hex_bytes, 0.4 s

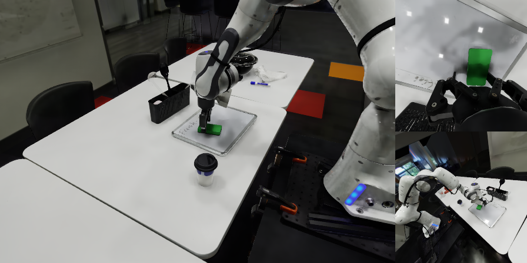R 33 637 917, 0 100 1, -25 1 -97, 87. Camera 663, 0 59 81, 100 1 0

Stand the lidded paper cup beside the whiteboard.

8038037EC800800800010
